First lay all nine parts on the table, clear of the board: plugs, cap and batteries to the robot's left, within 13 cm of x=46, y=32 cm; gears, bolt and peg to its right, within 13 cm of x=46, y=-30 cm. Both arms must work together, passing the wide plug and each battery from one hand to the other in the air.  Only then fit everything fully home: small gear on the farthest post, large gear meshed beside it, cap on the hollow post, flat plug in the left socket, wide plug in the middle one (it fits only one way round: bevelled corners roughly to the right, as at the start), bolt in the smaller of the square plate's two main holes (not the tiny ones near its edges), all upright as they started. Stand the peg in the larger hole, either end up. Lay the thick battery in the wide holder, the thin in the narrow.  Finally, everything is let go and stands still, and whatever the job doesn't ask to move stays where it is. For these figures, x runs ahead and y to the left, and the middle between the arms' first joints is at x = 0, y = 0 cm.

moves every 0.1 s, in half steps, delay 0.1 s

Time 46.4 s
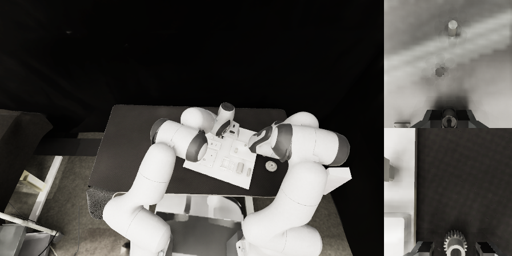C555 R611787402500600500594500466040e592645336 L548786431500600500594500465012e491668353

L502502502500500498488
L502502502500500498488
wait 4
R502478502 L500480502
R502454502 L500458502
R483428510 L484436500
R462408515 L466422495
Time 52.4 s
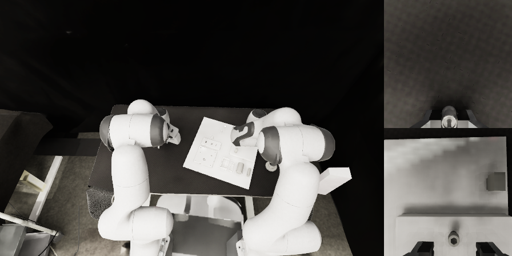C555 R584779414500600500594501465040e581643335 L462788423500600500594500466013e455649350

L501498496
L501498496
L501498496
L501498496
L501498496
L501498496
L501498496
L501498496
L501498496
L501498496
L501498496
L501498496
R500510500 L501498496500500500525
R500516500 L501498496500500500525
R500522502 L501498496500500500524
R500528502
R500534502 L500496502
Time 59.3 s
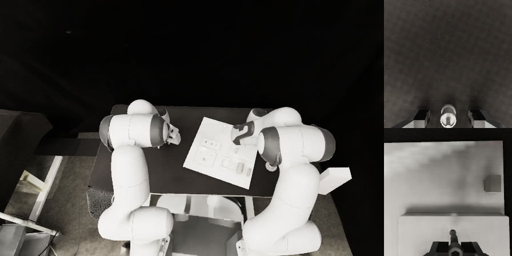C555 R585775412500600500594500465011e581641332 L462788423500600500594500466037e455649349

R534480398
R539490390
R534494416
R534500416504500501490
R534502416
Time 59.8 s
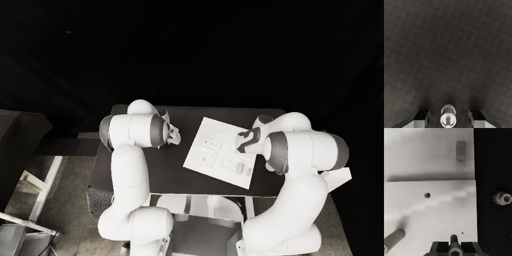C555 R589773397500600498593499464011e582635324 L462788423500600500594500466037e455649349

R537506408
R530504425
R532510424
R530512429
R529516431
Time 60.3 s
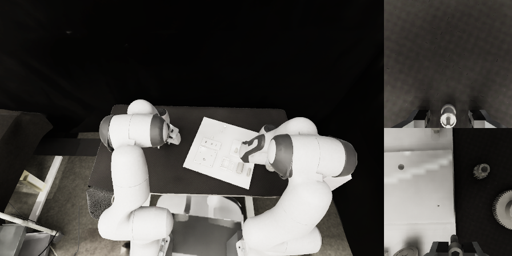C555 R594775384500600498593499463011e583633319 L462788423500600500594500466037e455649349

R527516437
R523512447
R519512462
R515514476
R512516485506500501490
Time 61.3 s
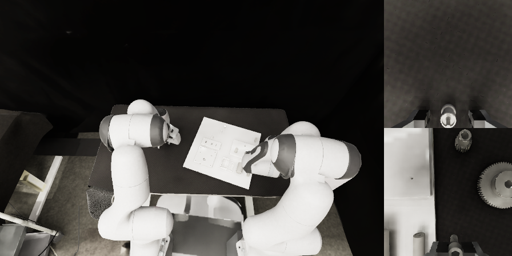C555 R597780375501600499593499463011e585633319 L462788423500600500594500466037e455649349

R509530495
R508524497
R508522499
R508520501
R508518501
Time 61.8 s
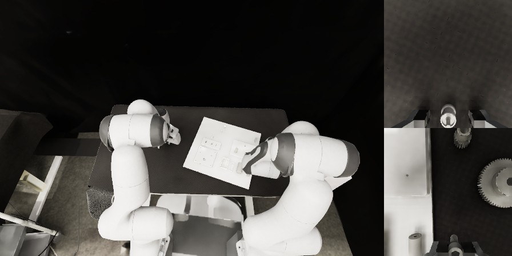C555 R597781374501600499593499463011e586634321 L462788423500600500594500466037e455649349

R506518499
R502514498
R500508500
hold
R497496504
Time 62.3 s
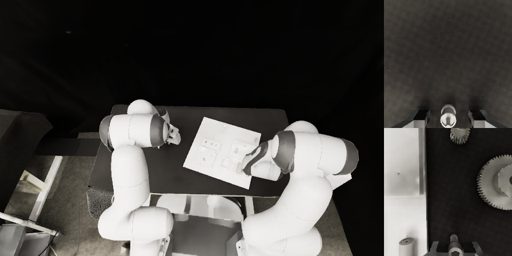C555 R598784373500600500593500463011e587635323 L462788423500600500594500466037e455649349

R499494504
R499494504
R501494504
R499494504
R500496502
hold
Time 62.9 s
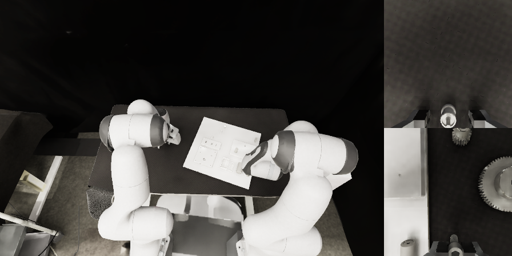C555 R598784374500600500593500463011e587635323 L462788423500600500594500466037e455649349

hold
R498496498
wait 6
R499500496
R499502494
R497504492
R497508492
R497510492
R497512492
R497510494
R497510494
R497510494
R497510494
R499510496
R498508498
R500508502
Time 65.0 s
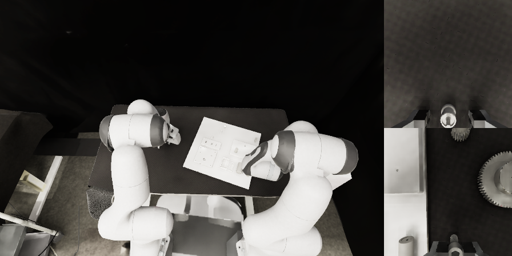C555 R598784373500600499593500463011e587635323 L462788423500600500594500466037e455649349

R500508502
R500508502
R500506502
R500506502
hold
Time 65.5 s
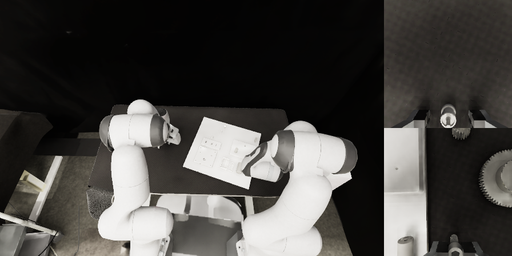C555 R597785373500600500593500463011e587636324 L462788423500600500594500466037e455649349

hold
R501498504
R501498504
R501498504
R501498504
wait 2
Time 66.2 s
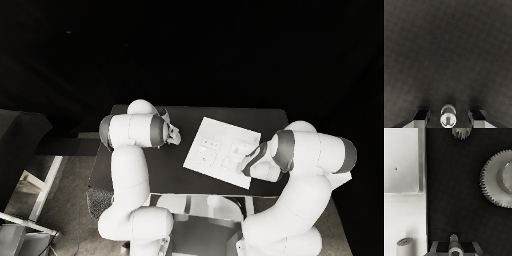C555 R598785373500600500593500463011e587636325 L462788423500600500594500466037e455649349

hold
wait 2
R500500498500500500525
R500500498500500500525
R500500498500500500524
hold
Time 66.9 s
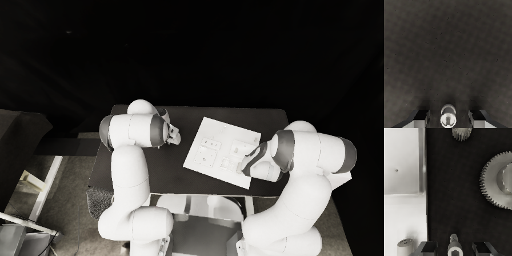C555 R598785373500600501593500463036e587636324 L462788423500600500594500466037e455649349

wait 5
R500478498
R500454498
R486428514
R472402530
R455402550
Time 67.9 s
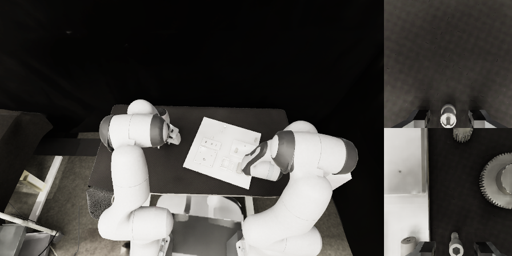C555 R596782375500600500593500464036e586634322 L462788423500600500594500466037e455649349

R441412561
R437432564
R453456546500502498500
R455470548
R455478552498500498500
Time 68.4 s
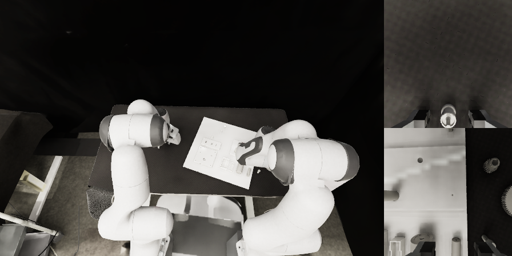C555 R586771386499600501594502465036e581631315 L462788423500600500594500466037e455649349

R447480564
R456486555
R454498560
R456508559497502496500
R458514559497502496500
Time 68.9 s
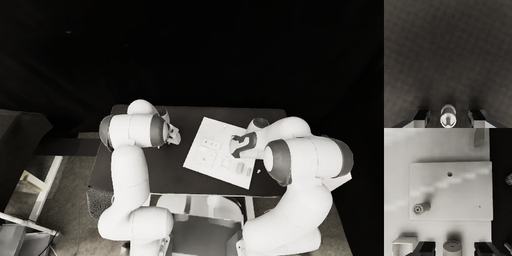C555 R576768395498600501594503466036e578632318 L462788423500600500594500466037e455649349

R462516555497502494500
R474514547497502494500
R485518536497502494500
R493520525497502494500
R499522520499502494500
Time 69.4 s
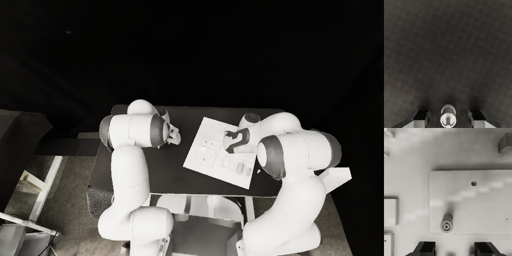C555 R569771402498600500594502466036e576635324 L462788423500600500594500466037e455649349

R500520516
R500520516
R500518516
R500518516
R500514516
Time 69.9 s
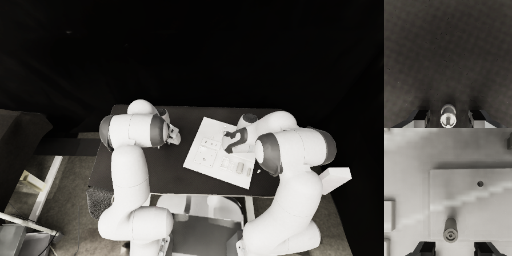C555 R569775402498600499594501466036e576637327 L462788423500600500594500466037e455649349

R502510516
R502504514
R502500512
R504498513
R504498513
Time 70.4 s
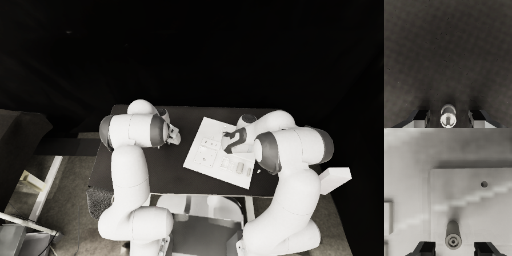C555 R568776403498600499594501466036e575638328 L462788423500600500594500466037e455649349

R503500510
R503500506
R504502503
R504502501
R504502501
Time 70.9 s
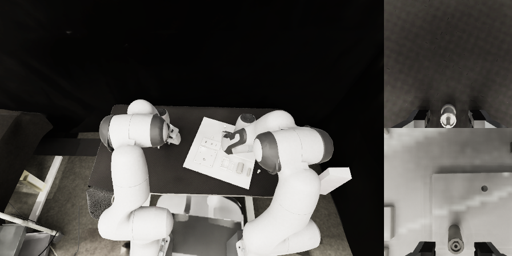C555 R568776404500600500594500465036e575638329 L462788423500600500594500466037e455649349

R504500501
hold
hold
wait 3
R500512500498498500506
R498522500498498500506
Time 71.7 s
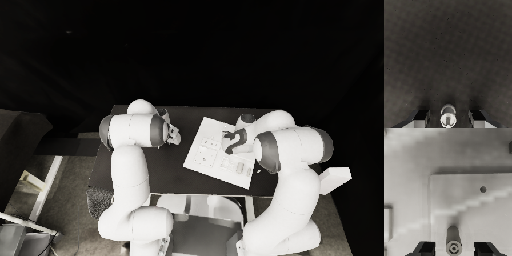C555 R569776405500600500594500465037e575639329 L462788423500600500594500466037e455649349

R498530500498498500505
R498532500
R498530502
R498526502
R497520504
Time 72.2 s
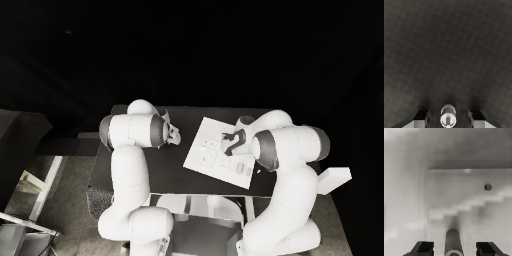C555 R569781404501600499594499465040e575641332 L462788423500600500594500466037e455649349

R497516504
R497514504
R498512502
R498510502
R498506502
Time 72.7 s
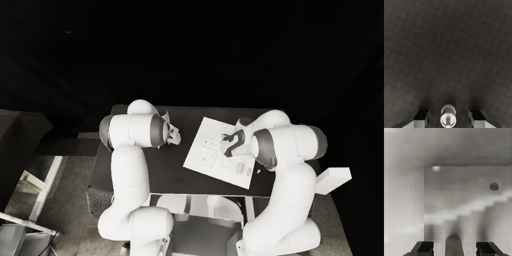C555 R569783404501600499594499465040e575643334 L462788423500600500594500466037e455649349

hold
hold
hold
hold
hold
hold
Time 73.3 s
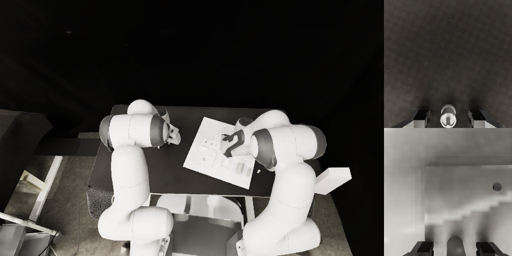C555 R568784404501600499594499465040e575643334 L462788423500600500594500466037e455649349

R502500500500500502460
R502500500500500502460
R502500500500500502473
R500500500502500502485
R500500500502500502485
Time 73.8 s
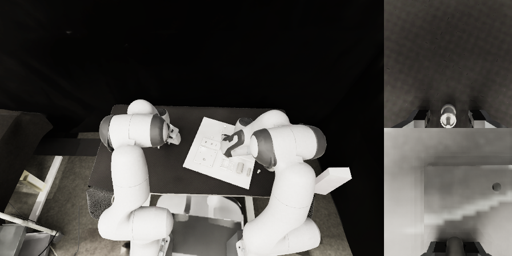C555 R569784404501600499594499465015e575643335 L462788423500600500594500466037e455649349

R500500500500500502485
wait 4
R500486500
R500472500
R500458498
R500444498
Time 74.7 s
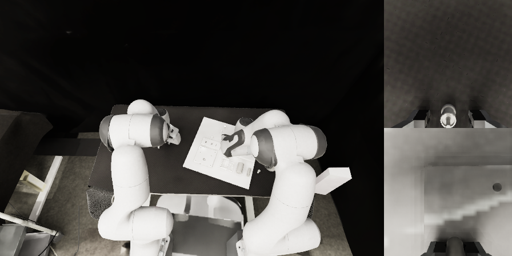C555 R569784404500600499594500466015e576643334 L462788423500600500594500466037e455649349

R527434506
R553424511
R575422516
R600432522
R616446522
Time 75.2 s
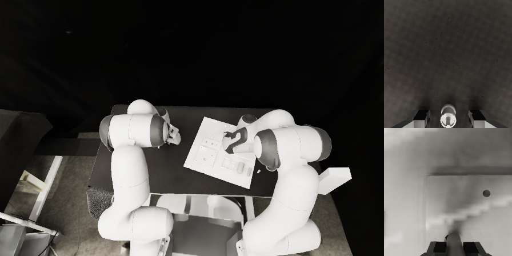C555 R575777408499600501594501466015e578641332 L462788423500600500594500466037e455649349

R609464515
R572476504
R564486505
R563492509
R575498514
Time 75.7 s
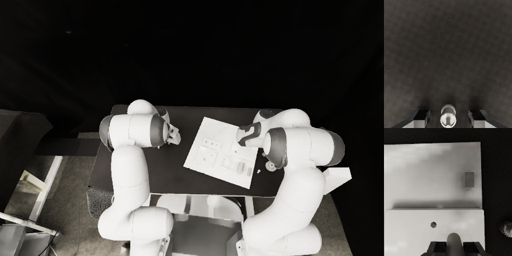C555 R593774411500600502594501466015e585640331 L462788423500600500594500466037e455649349

R565502513
R571512516
R572518518
R572522520
R564520519
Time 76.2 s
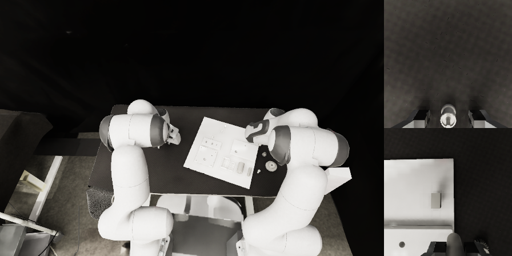C555 R607775414500600502594501466015e590643333 L462788423500600500594500466037e455649349

R550526515
R535528511
R523526507
R515524506
R513518506
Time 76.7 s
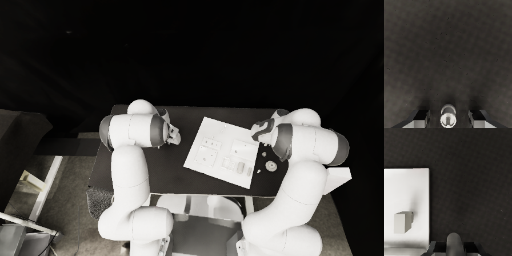C555 R615781416500600501594501465015e594647337 L462788423500600500594500466037e455649349

R509510505
R505510505
R502510502
R500512502
R500514502
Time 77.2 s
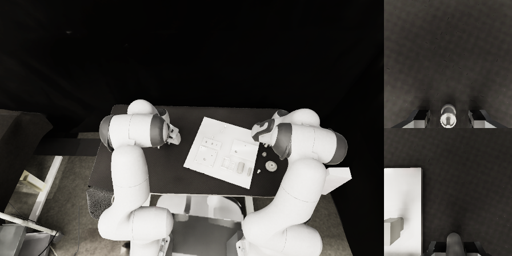C555 R616784416499600500594500465015e595649339 L462788423500600500594500466037e455649349

R500510502
R499506504
hold
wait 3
R500500502500502498525 L500476500
R500500500500502498525 L500454500
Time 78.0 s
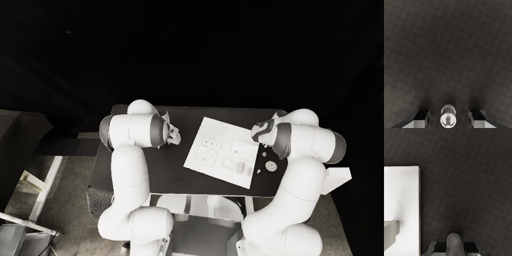C555 R616785417499600500594501465016e595650340 L462788423500600500594500466037e455648349

R500500500500500498524 L502432498498496500500
L503414494496490499500
R498476500 L514412488490476497500
R498454500 L526418483487464494500
R498432498 L543432480483454490500
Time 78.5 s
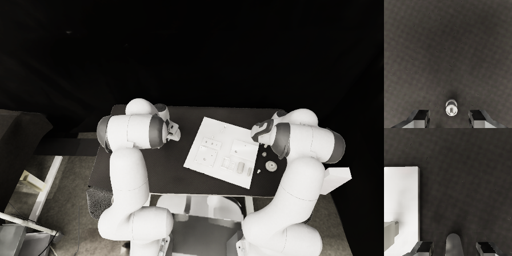C555 R617785417500600500594500465040e594650340 L462779424499600499597501474037e455645345

R497414492 L553444479482450487500
R480402471499500504500 L559454480482448487500
R462398451501500506500 L559460480480448487500
R463420445 L545466482485462490500
R446440424501500504500 L541468483487466490500
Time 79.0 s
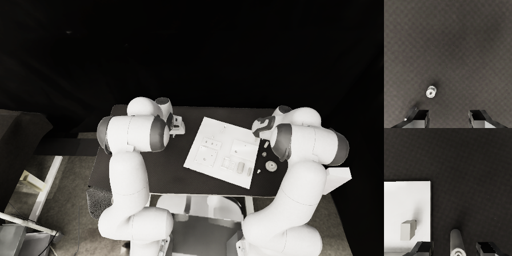C555 R615773418500600503594501465040e592645335 L470773423505599490600496505037e458642342

R433456412503500506500 L539468483487468488500
R422466405505500507500 L541466481485466488500
R416472402509500505500 L545464482485464488500
R415472400509500505500 L549464482485464488500
R417472398512502504500 L551464483485464488500
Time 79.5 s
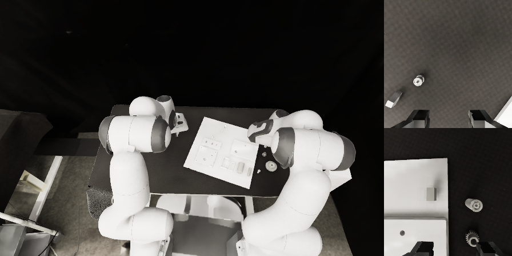C555 R603771407496600506593506465040e588638327 L475771422510599486596494526037e459642342

R419474398512502504500 L551464483485464488500
R421476401512500504500 L549466482487464488500
R421478401510500503500 L549466482487464488500
R423480401510498503500 L549466480488464486500
R424482403512498504500 L549466480486464486500
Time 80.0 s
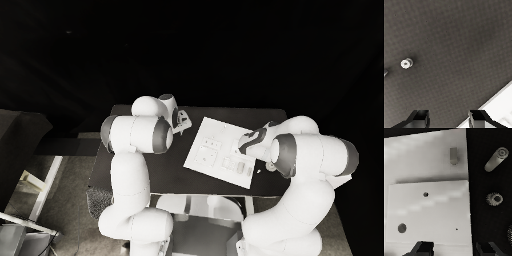C555 R589771394493599512593511464040e584633320 L482770421516597483588494547037e460642341

R426484403512498502500 L549464480486464486500
R430490404512498502500 L549464480486464486500
R438496407510498499500 L549464480486464486500
R444500410510498499500 L551466481487464488500
R463518428508498499500 L555464479486460486500
